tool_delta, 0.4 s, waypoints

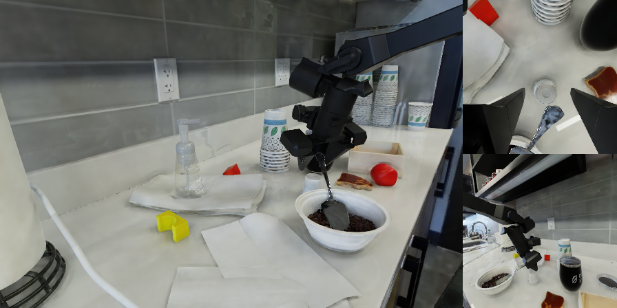R 183 221 583, -14 93 35, 92 -1 38, 64. Camera 302, -1 31 95, 100 3 0

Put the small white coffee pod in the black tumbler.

R487499528499500500491
